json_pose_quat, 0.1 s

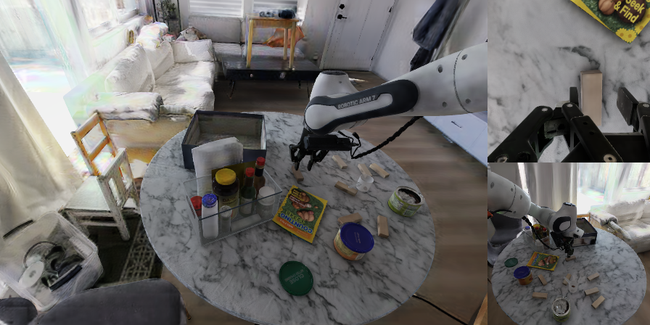R 733 -156 60, 1 3 -100, 56 83 3, 45. Camera 370 452 604, 59 -51 -63, -62 -78 6
{"arm": {"position": [0.733, -0.156, 0.060], "rotation": [0.001, 0.291, 0.957, 0.017], "gripper": 0.045}}

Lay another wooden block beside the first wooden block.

{"arm": {"position": [0.755, -0.168, 0.049], "rotation": [-0.001, 0.267, 0.964, 0.000], "gripper": 0.046}}
